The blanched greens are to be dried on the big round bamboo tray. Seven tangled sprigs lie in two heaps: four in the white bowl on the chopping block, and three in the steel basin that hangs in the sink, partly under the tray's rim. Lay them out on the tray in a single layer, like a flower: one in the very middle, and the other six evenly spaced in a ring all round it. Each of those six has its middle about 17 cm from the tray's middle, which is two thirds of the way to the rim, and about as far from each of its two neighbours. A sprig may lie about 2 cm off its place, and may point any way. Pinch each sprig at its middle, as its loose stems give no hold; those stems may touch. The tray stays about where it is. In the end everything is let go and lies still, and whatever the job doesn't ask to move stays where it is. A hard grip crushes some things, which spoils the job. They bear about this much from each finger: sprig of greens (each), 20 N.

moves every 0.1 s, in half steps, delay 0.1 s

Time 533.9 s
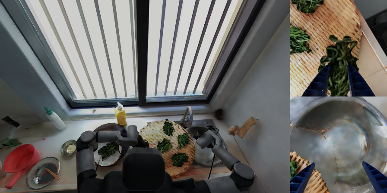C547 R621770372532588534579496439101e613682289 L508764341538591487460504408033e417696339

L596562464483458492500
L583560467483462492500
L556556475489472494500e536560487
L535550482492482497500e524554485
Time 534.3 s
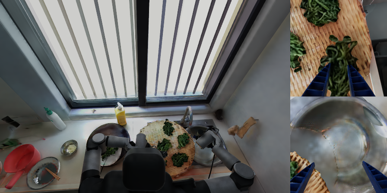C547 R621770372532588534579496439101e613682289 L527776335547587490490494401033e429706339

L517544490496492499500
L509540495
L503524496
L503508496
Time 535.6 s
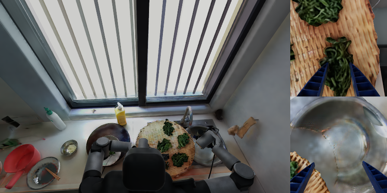C547 R621770372532588534579496439101e613682289 L531784333549587490495492400044e432713337

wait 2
L500498500
L492476501
L486456502
L454440510499490504500
L423436514499482508500
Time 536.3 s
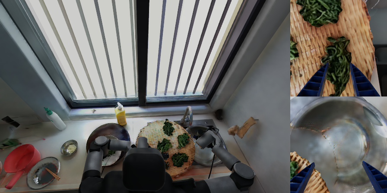C547 R621770372532588534579496439101e613682289 L529780333549587490495491400044e431711338

L396438521501478510500
L384440521501476510500e403464483
L376446522500474512500e400464475
L376452522498472512500
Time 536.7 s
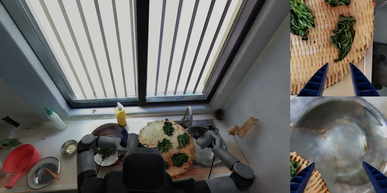C547 R621770372532588534579496439101e613682289 L507767337542591498514491401044e412702336

L374458526500474512500
L371462527500474512500
L369470527498472512500
L367476527498470512500
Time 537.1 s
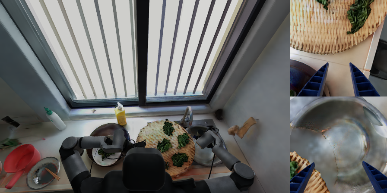C547 R621770372532588534579496439101e613682289 L481758342534594505534492406044e394692328

L367488527500470512500
L367496527500470514500
L365506526498468514500
L365512528498468514500
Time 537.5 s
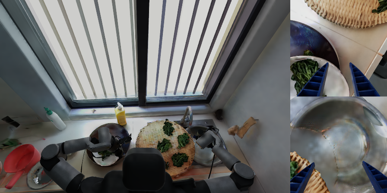C547 R621770372532588534579496439101e613682289 L458756347526596510551496414044e381684315

L365522526498468514500
L368528525498468514500
L378534520498470514500
L391538518498472514500
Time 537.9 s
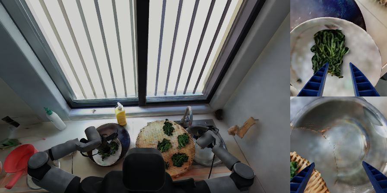C547 R621770372532588534579496439101e613682289 L428761354512598514571502429044e373678302

L432544511497482508500
L467548506497492504500
L490532499
L497512496
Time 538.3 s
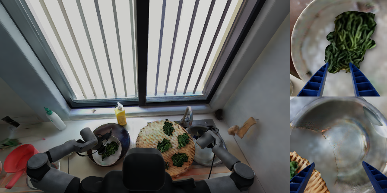C547 R621770372532588534579496439101e613682289 L416769357506599514578505437044e372678300

hold
hold
L500516502
L501534504
L504540503
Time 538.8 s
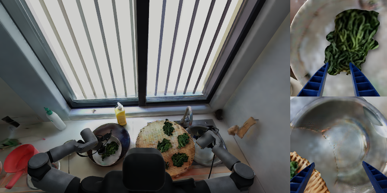C547 R621770372532588534579496439101e613682289 L416771357505599515578505437044e372680300

L502538502
L502522500500500500495
L500510498498500500495
L500502498500500500490
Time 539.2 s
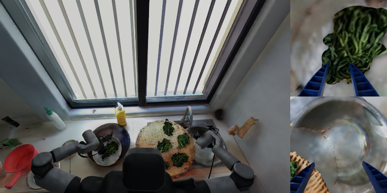C547 R621770372532588534579496439101e613682289 L416777358505599514578505437041e373683302

L500500498500500500490
L500500498500500500490
L500500498498500500492
L500500498498500500492
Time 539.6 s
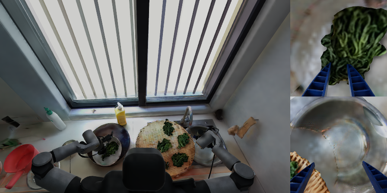C547 R621770372532588534579496439101e613682289 L416777358506599514578505437032e373683302

L500500498500500500495
L500500500500500500505
L502480500
L504460501
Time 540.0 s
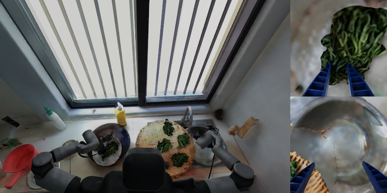C547 R621770372532588534579496439101e613682289 L416777357505599514578504437031e373683302

L527436510502502498500
L549426515502506498500
L580424521504508499500
L600426521504510499500
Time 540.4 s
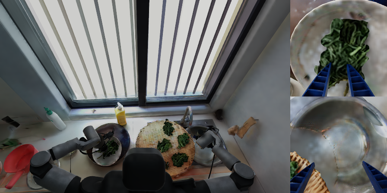C547 R621770372532588534579496439101e613682289 L422765358506599513577504436031e375680305

L617442518504512499500
L621456514504512499500
L627474513504512499500
L627482515504512499500
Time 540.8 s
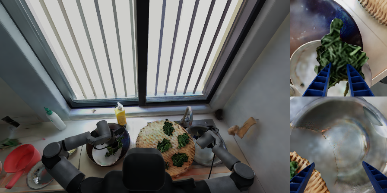C547 R621770372532588534579496439101e613682289 L445755361507599515573505432031e385683319

L625500515502512498500
L625512519502510500500e598500568
L615538515502508500500e597502557
L605556514504510501500
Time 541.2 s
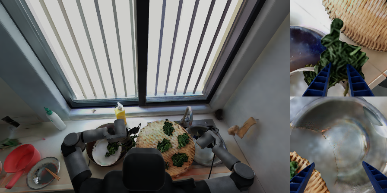C547 R621770372532588534579496439101e613682289 L470756364509598516568505427031e403687334

L598572507502510500500
L598576505500508500500
L586572503500508500500e586522520
L576566504500506500500e577514512
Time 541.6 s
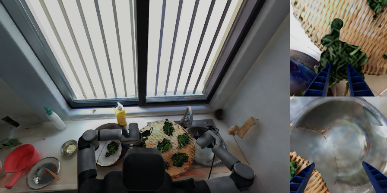C547 R621770372532588534579496439101e613682289 L490770366510598516563506423031e420693340

L550552507502504500500
L532546504
L514542502
L508540499
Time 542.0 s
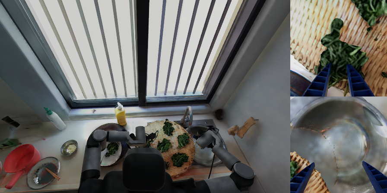C547 R621770372532588534579496439101e613682289 L500781367511598517561507421031e431696342

L502524500e508502501
L502508500e506492501
hold
hold
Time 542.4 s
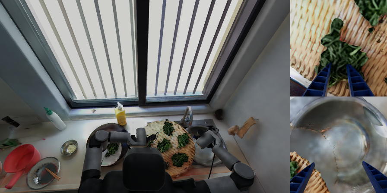C547 R621770372532588534579496439101e613682289 L500785367511598517561507421031e432698342

hold
hold
L500500500500500500514
L500500500500502500513
L500500500500502500509
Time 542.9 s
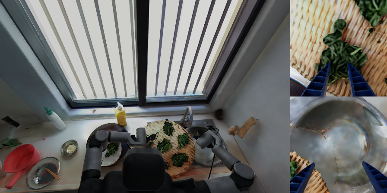C547 R621770372532588534579496439101e613682289 L500785367511598517561507421034e432697342

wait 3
L500498500
hold
L496478499500500500505
L494460497500500500505
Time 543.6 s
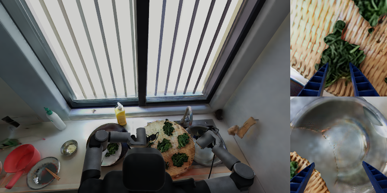C547 R621770372532588534579496439101e613682289 L500784367511598517561507421043e432697342

L477438493502496498506
L457428488504492497500
L431422487507488495500e417436487
L416422483507488493500e402432477
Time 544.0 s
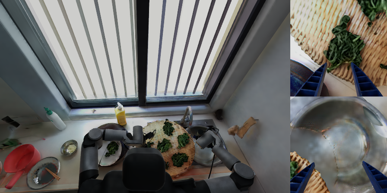C547 R621770372532588534579496439101e613682289 L493772365511598519564507424050e423689341

L401428487509488493500
L397436488509486493500
L393448488509484493500
L389458487509484493500
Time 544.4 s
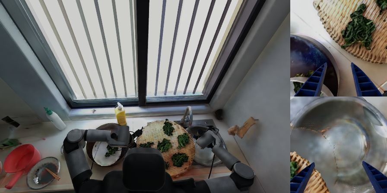C547 R621770372532588534579496439101e613682289 L473758363514596526572508431050e401678332

L383474484509482493500
L379486484511478491500
L381512484511476489500
L385532485511474489500
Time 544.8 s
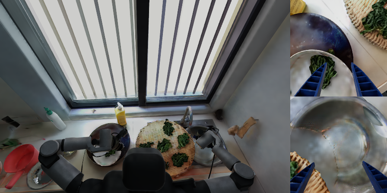C547 R621770372532588534579496439101e613682289 L450753360516592535581508442050e381673313

L407556488509476491500
L430568493507480493500
L465564493503490496500
L482556496e494536501
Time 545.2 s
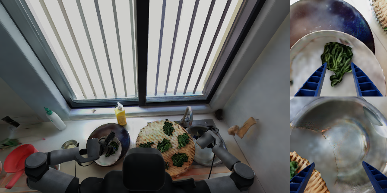C547 R621770372532588534579496439101e613682289 L433763360515588544590507456050e373673298

L498530500e497528506
L500512498
hold
hold
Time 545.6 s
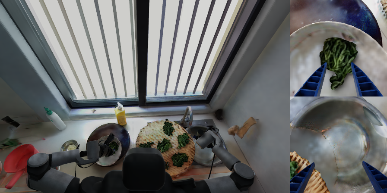C547 R621770372532588534579496439101e613682289 L432769359515588544590506457050e372676298

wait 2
L499508504497510494500
L497516506493520489500
L489524509493516489500
L495526509493512491500
L501530510497504496500
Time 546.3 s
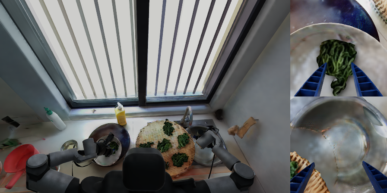C547 R621770372532588534579496439101e613682289 L432772361526589538584499445050e371676297

L509532511
L508520503498500500495
L502508500498500500495
L500500500500500500490
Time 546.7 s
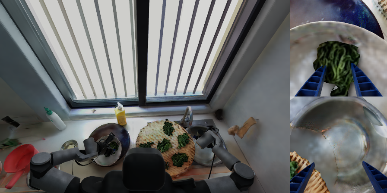C547 R621770372532588534579496439101e613682289 L433777362527589537583497445048e372679299

L500500500500500500490
L500500498500502498490
L502500498500502498490
L498502500500498500490
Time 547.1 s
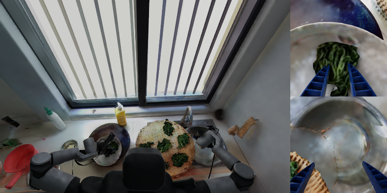C547 R621770372532588534579496439101e613682289 L433777363528588537583497444034e372679299

L498500500500500500492
L500500498500502500493
L500500498500500500495
L500500500500500500495
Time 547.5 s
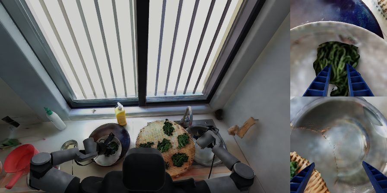C547 R621770372532588534579496439101e613682289 L433777363528588537583497445030e372679299

L502480500500500500505
L502458500
L513424506502504500500
L525404509504506503500
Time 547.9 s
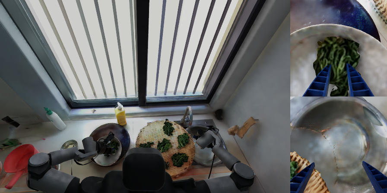C547 R621770372532588534579496439101e613682289 L433771362528589536583496445030e372676298

L546388518508508503500
L560384522508512501500
L588416536508514501500
L610450549508512503500e540542596
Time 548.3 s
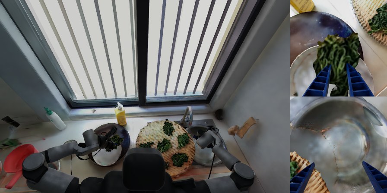C547 R621770372532588534579496439101e613682289 L440753364528589536581499441030e373671298

L624482553508514503500e559562615
L624500557506512499500
L619514558504512501500
L617518560506510503500
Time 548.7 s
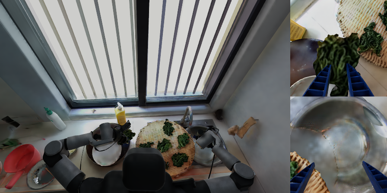C547 R621770372532588534579496439101e613682289 L465749376530588538575503434030e386682321

L613528561506510503500
L611534561506512503500e605556562
L605546562506512503500e605560548
L603556560504510503500
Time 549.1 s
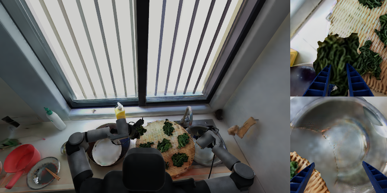C547 R621770372532588534579496439101e613682289 L485754387530587539570508429030e404690335

L591568561504508503500
L587574560504510503500
L573576554504508503500
L566570547504508503500e600546495
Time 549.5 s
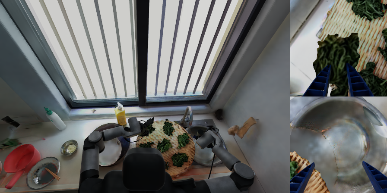C547 R621770372532588534579496439101e613682289 L504767399532586539564511424030e425699340

L546558532504506503500
L530550518
L513542512
L507542505
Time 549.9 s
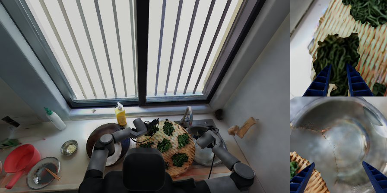C547 R621770372532588534579496439101e613682289 L514781407532586540561513422030e441707339

L502524502
L502508500
hold
hold
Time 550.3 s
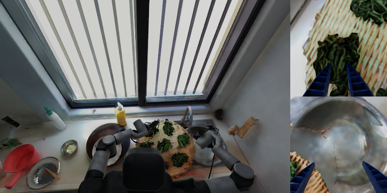C547 R621770372532588534579496439101e613682289 L515785407532586539561513422030e444709338

hold
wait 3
L500502500500500500514
L500506500500500500514
L500504500500500500510
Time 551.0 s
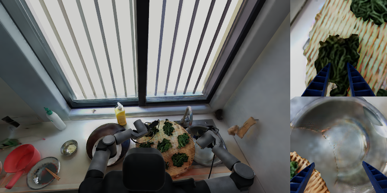C547 R621770372532588534579496439101e613682289 L515785407532586540561513422037e444709338

L498502498
L495480493
L489460489
L472442470498504500500
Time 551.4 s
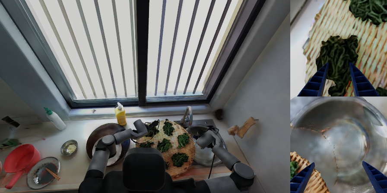C547 R621770372532588534579496439101e613682289 L515784406532586539561513422043e443709338

L457436448496506501500
L437440429494506503515
L431444414494508501515
L419452409494510501523
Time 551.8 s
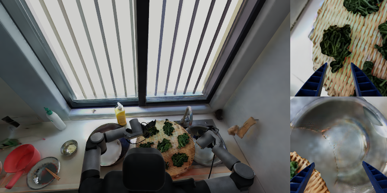C547 R621770372532588534579496439101e613682289 L505771395533587536558511419053e425702339

L415458408492510503516
L413464408492508503523e404484465
L415466408492508503516e407484455
L419470415492508503523
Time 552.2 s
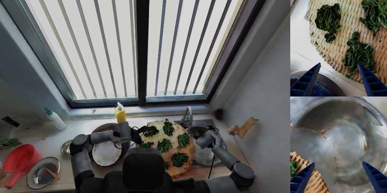C547 R621770372532588534579496439101e613682289 L489762376534590529552508415081e405697334

L421466425494508503516
L439474443496504501511
L455480460
L477492477
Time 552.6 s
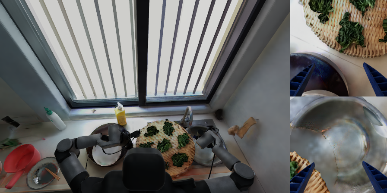C547 R621770372532588534579496439101e613682289 L475756363534591524548505413101e391692326

L491498491
L499502496
hold
hold
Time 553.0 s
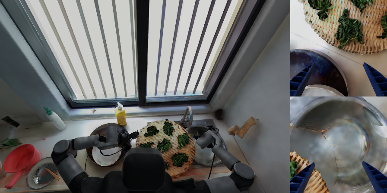C547 R621770372532588534579496439101e613682289 L473755361534591524548505413101e388691324

hold
hold
hold
hold
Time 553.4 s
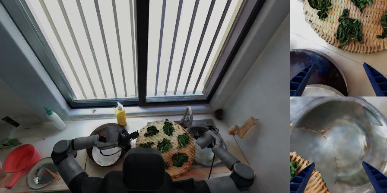C547 R621770372532588534579496439101e613682289 L473755361534591524548505413101e388691323

hold
hold
hold
hold
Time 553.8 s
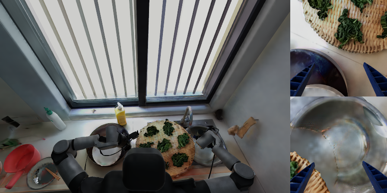C547 R621770372532588534579496439101e613682289 L473755361534591524548505413101e388691323

hold
hold
hold
hold
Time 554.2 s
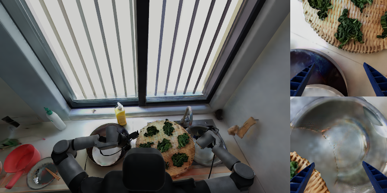C547 R621770372532588534579496439101e613682289 L473755361534591524548505413101e388691323

done
